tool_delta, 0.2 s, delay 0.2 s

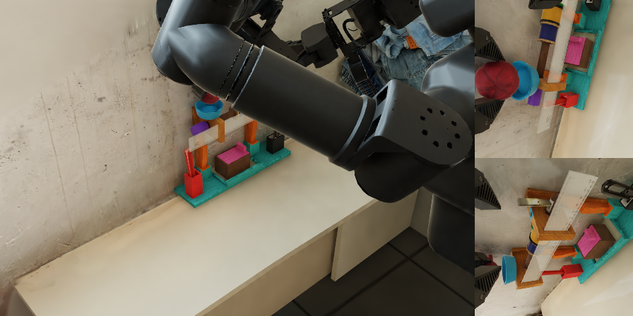R 42 649 1124, -87 49 -2, 2 0 -100, 74. L -63 641 1062, -41 87 29, -57 0 -82, 44. Camera 904, 0 61 79, 100 0 0

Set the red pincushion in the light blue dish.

R500500500500500500501 L501499505500500500499
